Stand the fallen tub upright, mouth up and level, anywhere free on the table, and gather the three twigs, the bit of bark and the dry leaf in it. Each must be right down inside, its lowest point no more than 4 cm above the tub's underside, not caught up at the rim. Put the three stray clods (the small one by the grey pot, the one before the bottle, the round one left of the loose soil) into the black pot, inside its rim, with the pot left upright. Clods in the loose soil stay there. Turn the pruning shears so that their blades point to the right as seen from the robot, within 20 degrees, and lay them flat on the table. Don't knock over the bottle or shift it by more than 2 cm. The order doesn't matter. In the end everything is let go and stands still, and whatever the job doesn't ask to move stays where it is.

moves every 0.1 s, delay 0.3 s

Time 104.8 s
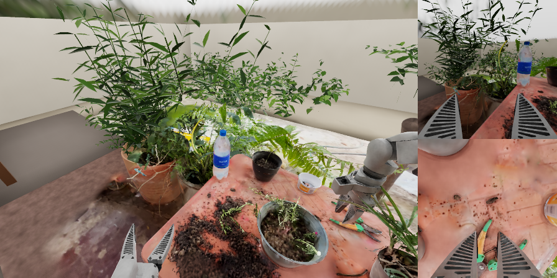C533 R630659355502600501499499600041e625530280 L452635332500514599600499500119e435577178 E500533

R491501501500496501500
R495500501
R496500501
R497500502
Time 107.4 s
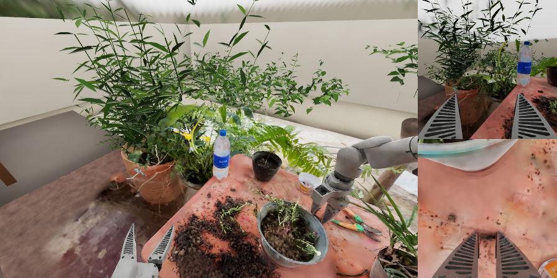C533 R614667358500600501465500594035e621533288 L452635332500514599600499500119e435577178 E500533

R501499500500501500495
R502499500500501500495
R501500499499500500495
R501501499499500500495
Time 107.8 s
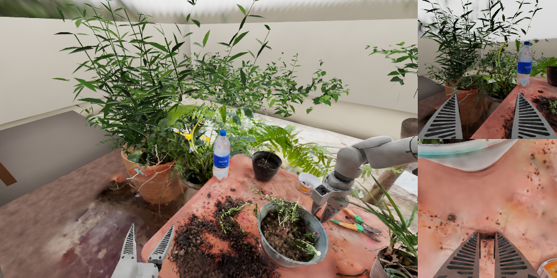C533 R614667358500600501466499594028e621533288 L452635332500514599600499500119e435577178 E500533

R500501499500500500495
R500496498500500500509
R501489499
R502484502
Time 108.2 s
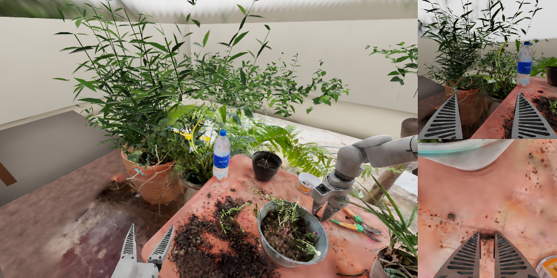C533 R615667358500600501466499594028e621533288 L452635332500514599600499500119e435577178 E500533

R503484502
R503484502
R503484502
R503488502
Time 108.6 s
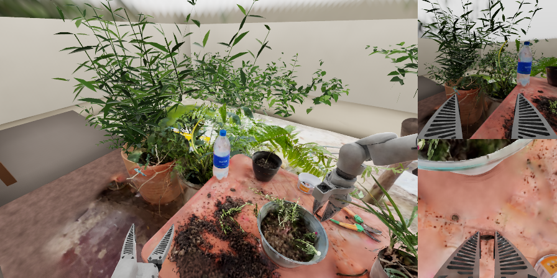C533 R614663357500600500466499594028e622531286 L452635332500514599600499500119e435577178 E500533

R503488502
R503487501
R503484502
R503484502
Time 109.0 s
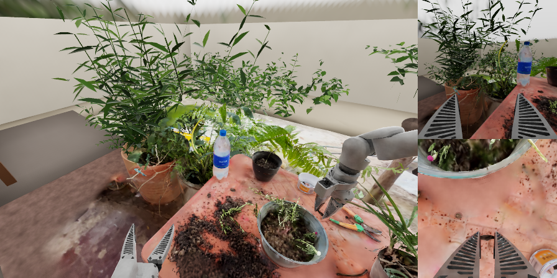C533 R614657357500600501466499594028e623529284 L452635332500514599600499500119e435577178 E500533

R503484502
R503484501
R503488502
R503494503
